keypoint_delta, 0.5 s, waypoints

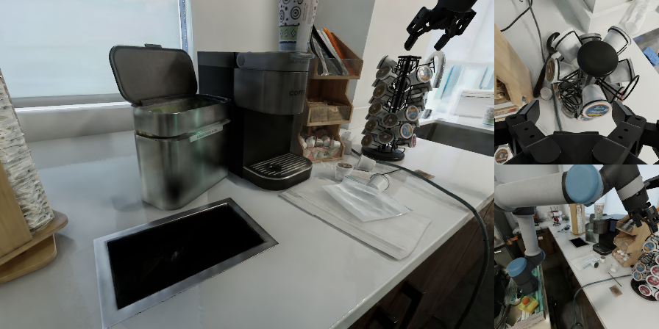R 492 -40 750, -3 84 55, 99 -4 11, 85. Camera 320, 2 41 91, 100 -4 0

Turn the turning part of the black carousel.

R534478583489513459486521476
